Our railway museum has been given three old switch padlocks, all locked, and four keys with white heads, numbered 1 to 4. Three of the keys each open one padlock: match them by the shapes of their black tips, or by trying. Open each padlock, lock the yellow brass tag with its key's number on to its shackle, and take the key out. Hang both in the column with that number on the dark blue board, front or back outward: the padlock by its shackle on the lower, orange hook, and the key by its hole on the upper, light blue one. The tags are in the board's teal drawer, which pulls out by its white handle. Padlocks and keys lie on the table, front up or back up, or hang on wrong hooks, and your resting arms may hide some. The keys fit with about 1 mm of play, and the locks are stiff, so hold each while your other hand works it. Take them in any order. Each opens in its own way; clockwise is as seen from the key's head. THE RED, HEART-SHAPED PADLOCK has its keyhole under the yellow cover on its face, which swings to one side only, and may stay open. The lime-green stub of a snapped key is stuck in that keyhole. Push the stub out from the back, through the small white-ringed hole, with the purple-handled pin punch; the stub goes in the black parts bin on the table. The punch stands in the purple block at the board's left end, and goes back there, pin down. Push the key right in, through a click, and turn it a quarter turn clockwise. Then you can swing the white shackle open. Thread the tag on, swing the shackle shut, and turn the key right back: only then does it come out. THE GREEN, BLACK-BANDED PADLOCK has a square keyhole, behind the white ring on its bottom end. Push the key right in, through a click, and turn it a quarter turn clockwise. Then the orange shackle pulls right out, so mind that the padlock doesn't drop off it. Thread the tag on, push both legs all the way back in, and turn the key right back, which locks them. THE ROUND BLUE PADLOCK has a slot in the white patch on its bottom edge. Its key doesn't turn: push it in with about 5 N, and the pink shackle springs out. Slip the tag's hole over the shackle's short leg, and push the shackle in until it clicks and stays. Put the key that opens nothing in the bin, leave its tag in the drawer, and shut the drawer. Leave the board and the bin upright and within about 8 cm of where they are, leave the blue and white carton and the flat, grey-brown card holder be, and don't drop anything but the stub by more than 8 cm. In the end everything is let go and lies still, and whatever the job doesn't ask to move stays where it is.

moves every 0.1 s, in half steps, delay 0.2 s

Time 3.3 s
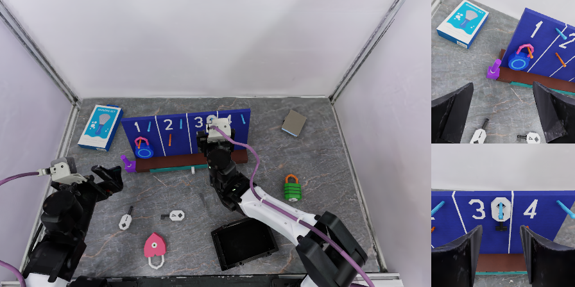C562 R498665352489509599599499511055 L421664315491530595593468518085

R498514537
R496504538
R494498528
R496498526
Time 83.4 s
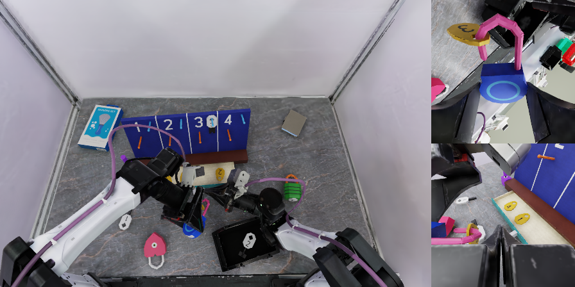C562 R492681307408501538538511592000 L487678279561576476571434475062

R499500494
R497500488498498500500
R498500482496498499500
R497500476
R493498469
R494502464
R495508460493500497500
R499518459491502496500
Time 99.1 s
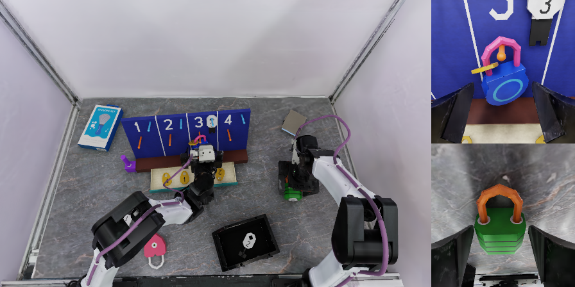C562 R571715315501600509600500492080 L488693350490503599599503510083

R500500500500500500460 L508486428
R500498500500500500460 L512474419
R500498500500500500460 L509498440492502500471
R500498500500500500460 L499530461482504504471
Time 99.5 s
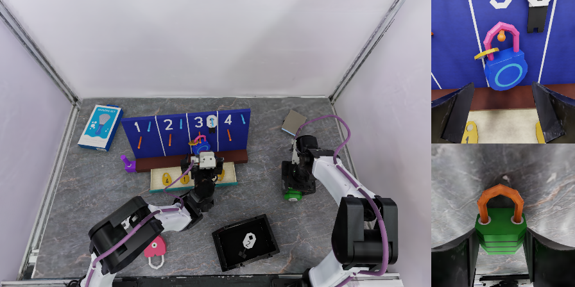C562 R571715315501600509600500492058 L489692339492504600600505508079

L469568456461510511479
L444596437441516520500
L406596403425522521500
L384580381416526519500
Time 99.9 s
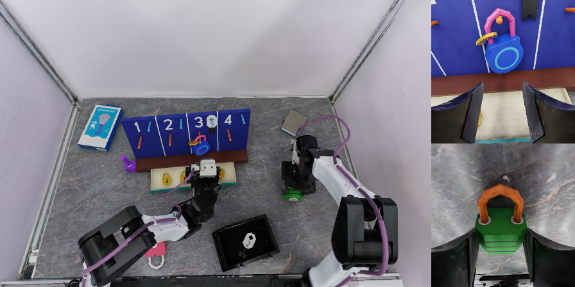C562 R571715315501600509600500492058 L485698331497520598599511501055

L361570362409528517500
L354570349405532516500
L362570345405536514500
L365570342404540512500
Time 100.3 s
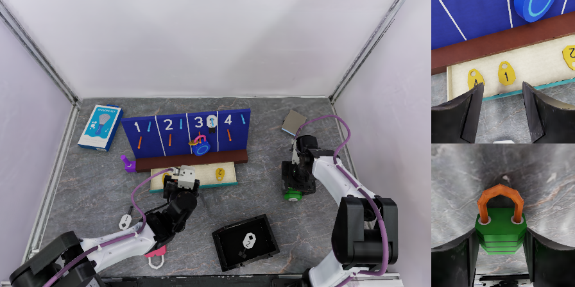C562 R571715315501600509600500492058 L467700316505548588598513487055

L373568349408542511500
L378562356412546512500
L383556385426534509500
L385550412438522506500
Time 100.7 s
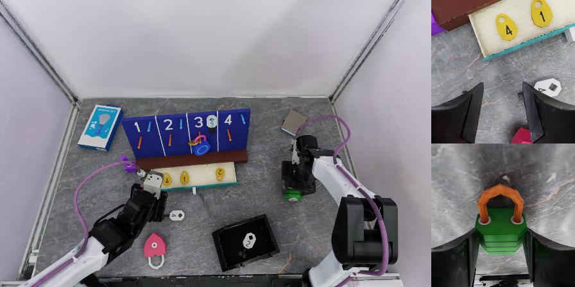C562 R570715315501600509600500492058 L442703299513577562596506472055

L404544442453504503500
L424534466465494500500
L464522479477498499500
L491516488483504498500
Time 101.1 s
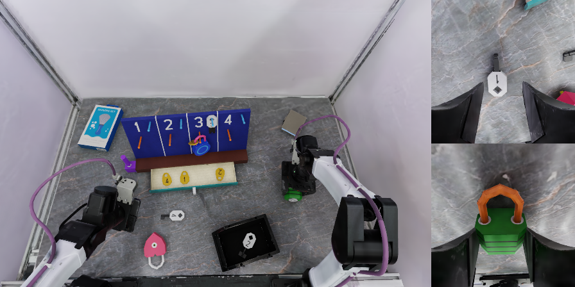C562 R571715315501600509600500492058 L426707292509588548597503476055

L506510492489508496500
L507506496491506496500
L507506496491506496500
L505506497491504498500
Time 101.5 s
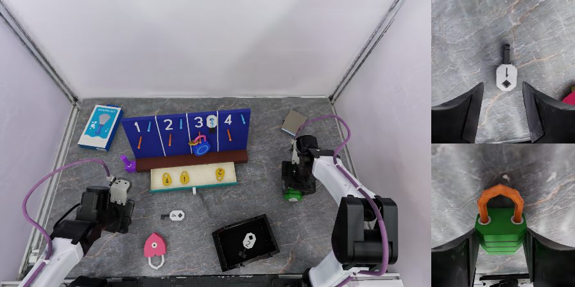C562 R571715315501600509600500492058 L424709290509589544597502476055

L506504499493504497500
hold
hold
hold
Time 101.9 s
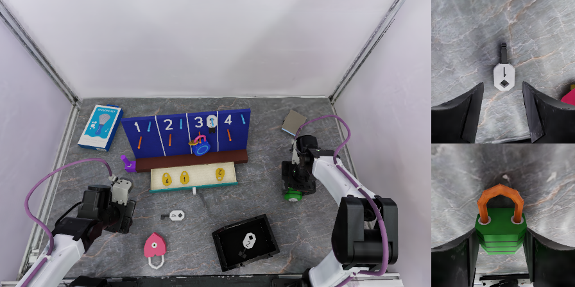C562 R571715315501600509600500492058 L425710290511591541597500474055

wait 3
L499510502
L500518502
L500524502
L501524504
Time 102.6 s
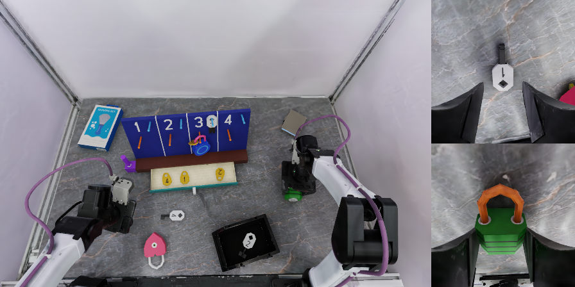C562 R571715315501600509600500492058 L425710290511591540596500473055

L500528500
L500528500
L500530498
L498526500
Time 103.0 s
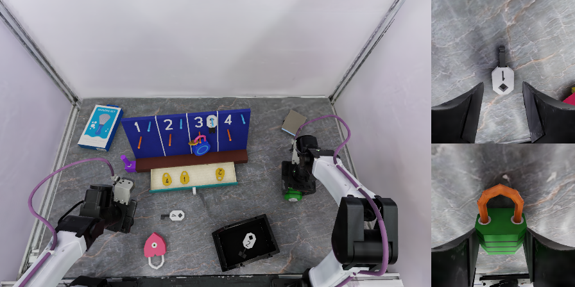C562 R571715315501600509600500492058 L425713290511591540596500473055

L498522500
L498516500
L500512500
L500510498
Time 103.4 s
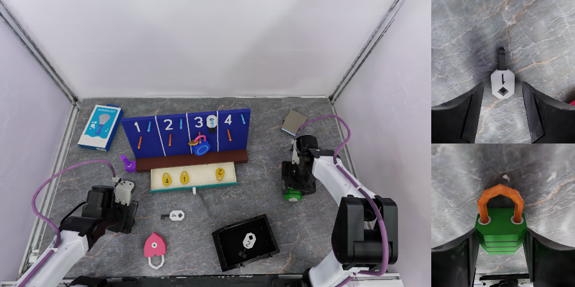C562 R571715315501600509600500492058 L425715291511591540596500473055

L499512496
L499512494
L499510494
L500504498
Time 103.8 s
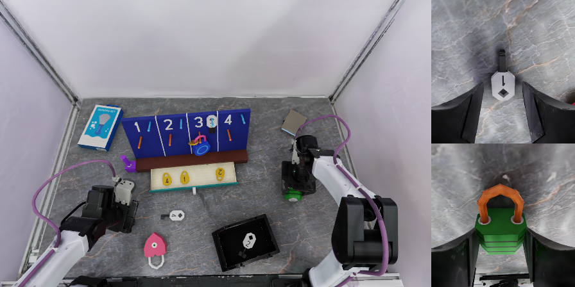C562 R571715315501600509600500492058 L425715290511591540596500473055

hold
hold
L499500502502500501460
L499500502502500501460
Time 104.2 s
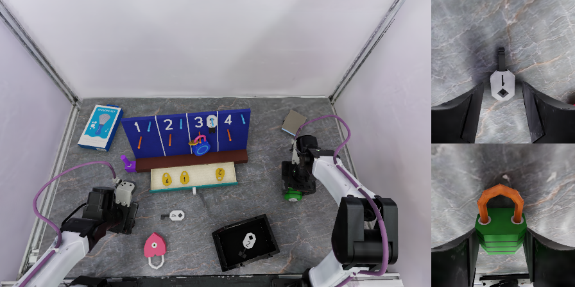C562 R571715315501600509600500492058 L425716290511591540596500473055

L496500499500500502460
L497500497500500502468
L497500497500500502468
L497500497500500500468
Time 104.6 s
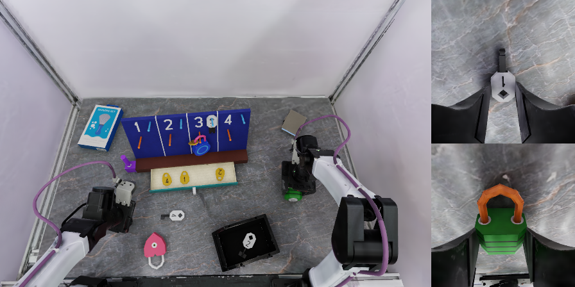C562 R571715315501600509600500492058 L425716291512590541596500473033

hold
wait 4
R500482502 L499480496
R500462502 L499460496
R500444500 L500442500
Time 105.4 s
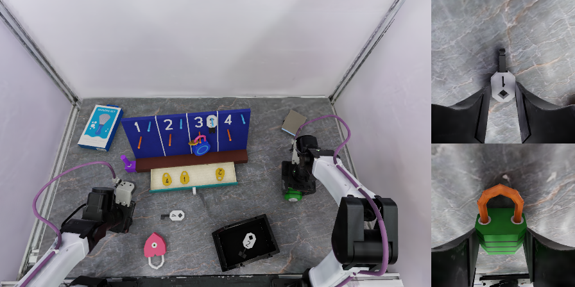C562 R571714315501600509600500492058 L425716290512590541596500473033

R500432492 L502426510
R475444481497498515490 L523440503497504488490
R451460476495496530490 L542460486490508476490
R409454478502492553490 L576458480491512451490
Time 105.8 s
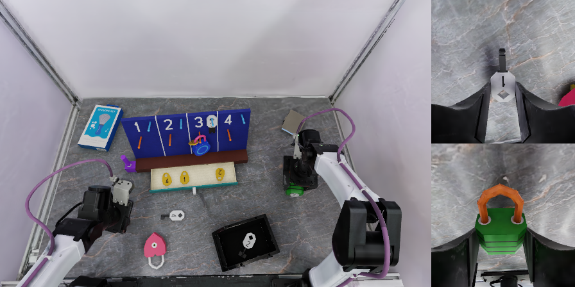C562 R571707318501599512600500492058 L425708290512590542596500473033

R371438485509488574490 L604442486494514431490
R343404497524484587490 L621406507505512417490
R324378504535482597490 L626380522513510407490
R315364510539480600490 L624366531517508404490
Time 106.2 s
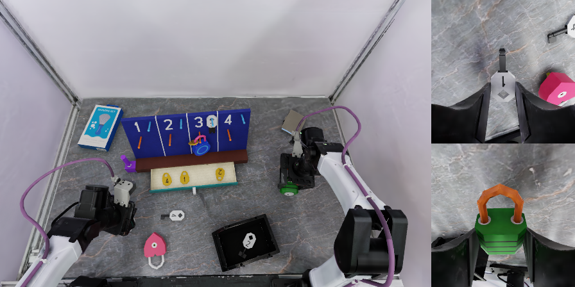C562 R556697318472594519596529497058 L437702287538585537591474467033

R316362512542478603490 L623358535518510401490
R319356515543476605490 L621344542524512400490
R323348516547474606490 L618332547528512399490
R332342508548472602490 L611332536531514403490
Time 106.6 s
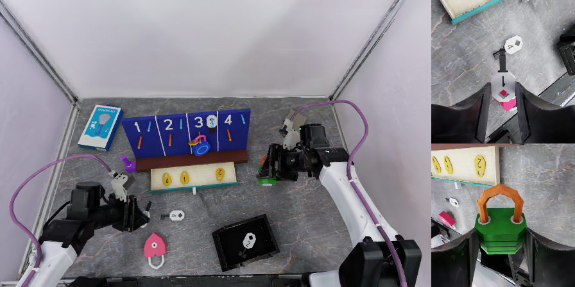C562 R532679321435568533575564514058 L452688291568560542573442464033

R339336494551468597490 L605340521530518409490
R357346476547468590490 L598354500530522417490
R373354464546468584490 L590356489531524421490
R389370456541470579490 L577362480532524425490
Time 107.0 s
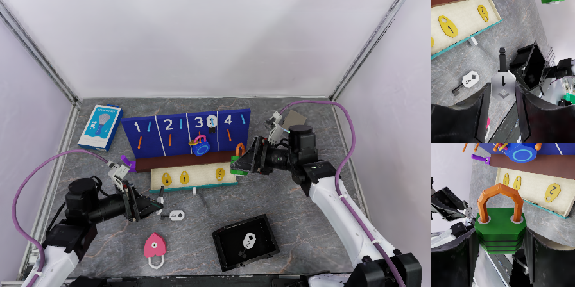C562 R511664322413535536546583532058 L464674296584529545549425456033

R400378451540472575490 L570368474530524427490
R407412454531472565490 L565404471519522438490
R410454457521472555490 L562436467509522449490
R424500466506476536490 L554478475496520466490
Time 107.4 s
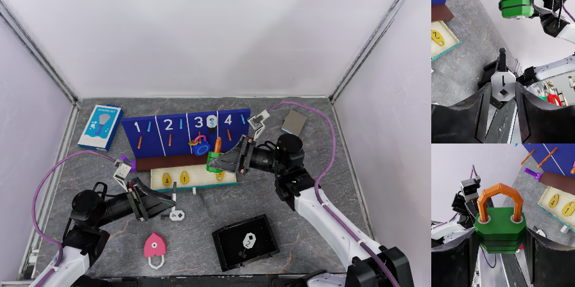C562 R492649317404498527511587548058 L476663292593496537518417447033

R441524477498482519490 L544508486488516482490
R472514484502490510490 L527498500493508489490
R490502490506494507490 L516484509498504492490
R499494494508498506490 L510468516504500491490
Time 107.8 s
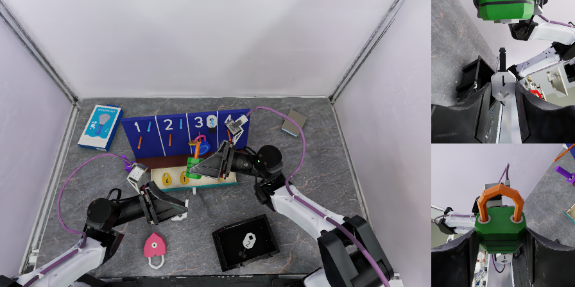C562 R483653313402491518500589545058 L482666290595493530508412453033

R501494494508498506490 L509466522506500492490
R501496496508498506490 L509466521506500492490
R499498496507498504490 L508468517506500492490
R499500496507498504490 L505472513507500494490
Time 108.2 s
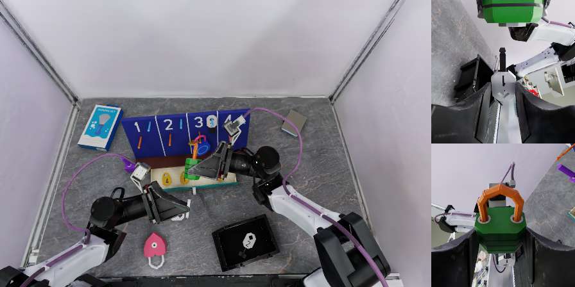C562 R483652313402489517498589546058 L482666291595492530507411454033

R501504496 L505472511507500494490
R501504494 L505474511507500494490
R501506494 L505474511507500494490
R501506496 L504478509505500495490
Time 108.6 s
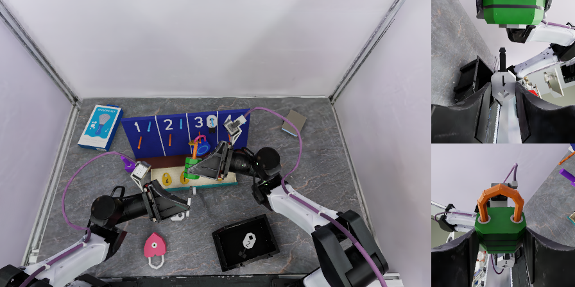C562 R483651313402486517496587549058 L482665292595491530507412454033

R500506498 L503486505
R500504498 L500492502
hold
hold
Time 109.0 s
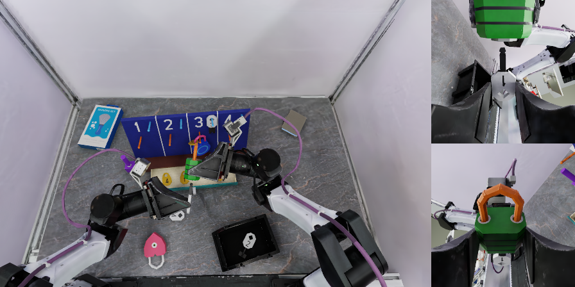C562 R483652313402486516496587550058 L483662293595489530505413452033

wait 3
L503498505
R501500498 L505494511
L505496511
L503500505
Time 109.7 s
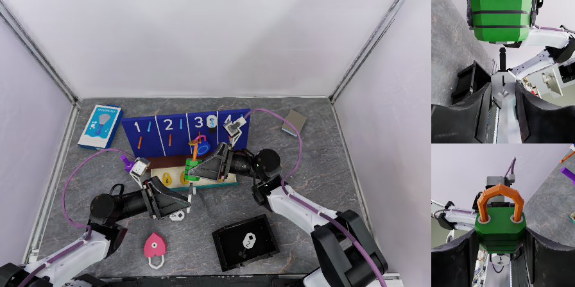C562 R483652313402486516496587549058 L483661294595488530504413451033

L500506502
L500504502
L500504502
L500504502
L500504502
hold
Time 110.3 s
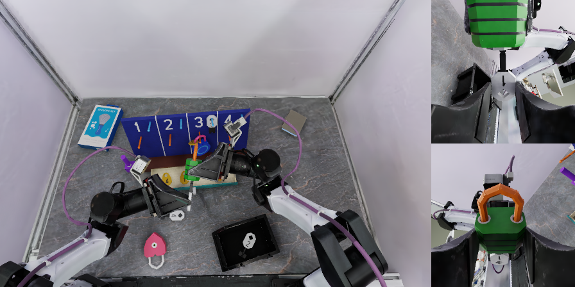C562 R483652313402486517496587549058 L483661294595488530504413451033

hold
R501496498
R501496498
R501494498
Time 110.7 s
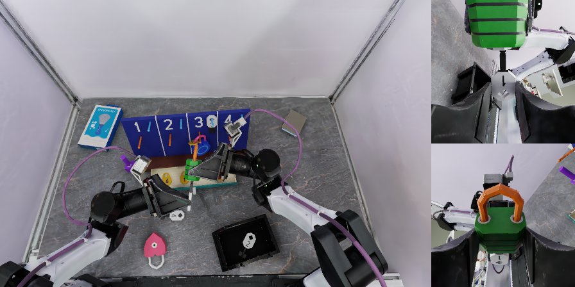C562 R483653313402487517497588548058 L483661294595488530505413452033

R501494498
R500494498
hold
hold
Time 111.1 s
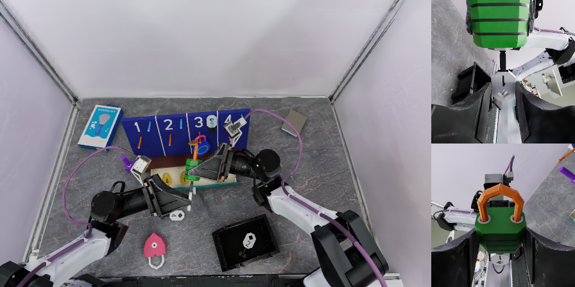C562 R483652312402487516496587549058 L483661294595488530505413452033

hold
L500502498
L499502496
L500502498
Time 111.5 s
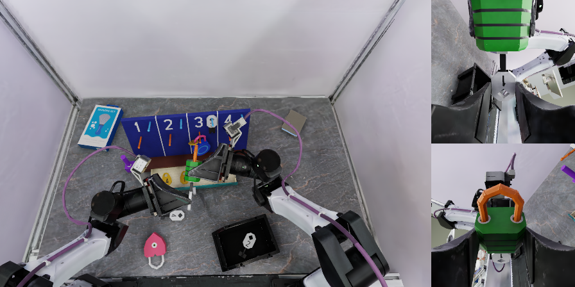C562 R483652312402487516496587549058 L483661295595488530505412452033

L500500502
L501498506
L501498506
L501498506
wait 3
L500496508
L501492512
L504492516
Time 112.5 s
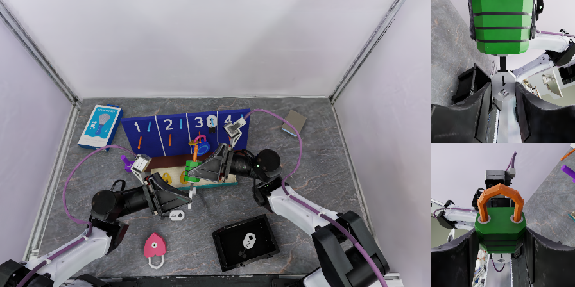C562 R483652312402487516496587549058 L484661295595488530505413452033

L503492514
L504490516
R499500496 L502488518
R499500494 L503488514
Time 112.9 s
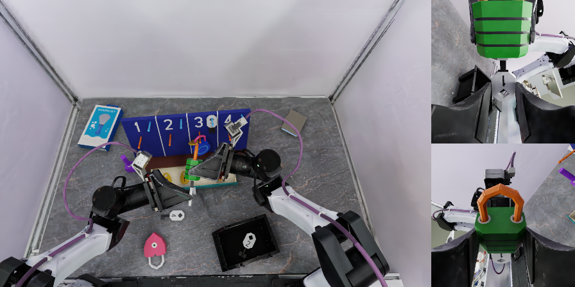C562 R483652313403486518497587549058 L484660298595489530505412452033

R499502494 L502490508
R499500494 L501492504
R499500494 L501494504
R499500494 L500494502
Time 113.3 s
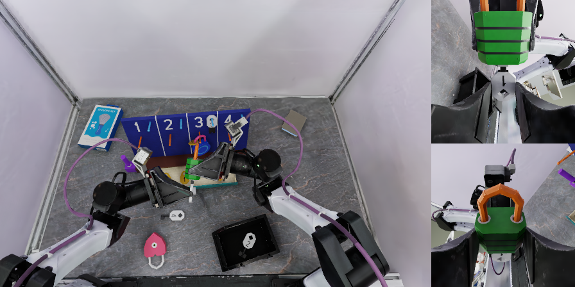C562 R483652313403486518497587549058 L484659299595489530505412452033

R499500494 L500494502
R499500494 L500494502
R499500496 L500494502
R499500496 L500494502
R499500496 L501494504
R499500496 L501494504
L501494504
